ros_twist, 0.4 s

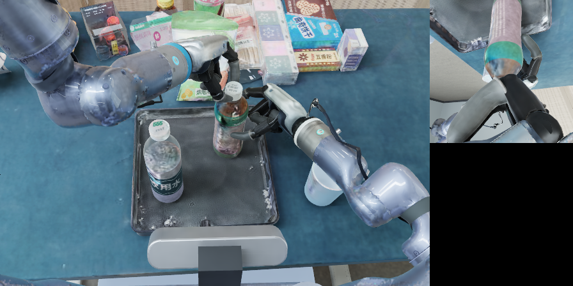R 384 -53 119, -5 98 -21, 100 5 1, 58, tips -29 87 119, -52 139 133, -39 71 72, -53 67 67, -67 70 56. L 381 -42 209, -24 -65 -72, 94 -33 -1, 28, tips 13 94 115, 36 121 144, 40 64 97, 48 68 75, 62 72 65. Camera -28 18 715, 52 -5 -85, -3 -100 4

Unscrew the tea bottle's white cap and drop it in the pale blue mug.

right_twist: {linear: {x: 0.000, y: 0.000, z: 0.000}, angular: {x: 0.00, y: 0.00, z: 0.00}}
right_gripper: {position: 0.012}
right_thumb: {thumb_x: 0.001, thumb_y: 0.002, thumb_z: -0.002}
right_index: {index_x: 0.000, index_y: 0.000, index_z: 0.000}
right_middle: {middle_x: 0.000, middle_y: 0.000, middle_z: 0.000}
right_ring: {ring_x: 0.000, ring_y: 0.000, ring_z: 0.000}
right_little: {little_x: 0.000, little_y: 0.000, little_z: 0.000}
left_twist: {linear: {x: -0.001, y: 0.000, z: 0.058}, angular: {x: 0.00, y: 0.00, z: 0.00}}
left_gripper: {position: 0.000}
left_thumb: {thumb_x: 0.000, thumb_y: 0.000, thumb_z: 0.000}
left_index: {index_x: 0.000, index_y: 0.000, index_z: 0.000}
left_middle: {middle_x: 0.000, middle_y: 0.000, middle_z: 0.000}
left_ring: {ring_x: 0.000, ring_y: 0.000, ring_z: 0.000}
left_little: {little_x: 0.000, little_y: 0.000, little_z: 0.000}
